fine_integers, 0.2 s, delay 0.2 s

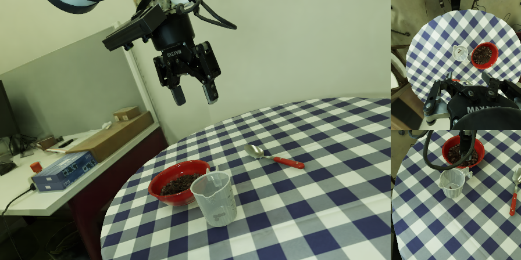R 531 -59 237, 2 2 -100, 18 98 2, 88. Camera 149 -384 348, 70 65 -30, 56 -76 -32
53135,-5911,23748,2771,31148,283,8800

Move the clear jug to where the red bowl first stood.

53607,-6337,23757,2731,31300,14,8798
